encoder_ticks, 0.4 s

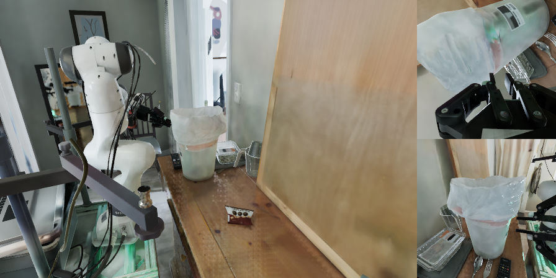R joints 69 -10 22 -139 -54 85 73, 222 328 242, 83 -44 -33, -5 55 -84, 23. Camera 77 -878 635, 26 89 -37, 96 -28 0
2832,1937,2297,468,1431,3012,2880,23

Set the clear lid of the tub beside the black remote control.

2797,2149,2249,442,1113,3134,2823,24
